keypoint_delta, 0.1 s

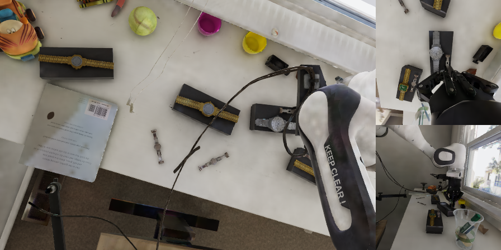R 419 660 88, 1 100 -1, 7 1 100, 12. Camera 709, 21 98 7, 98 -21 0

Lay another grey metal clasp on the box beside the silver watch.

R498499497500500514498499489
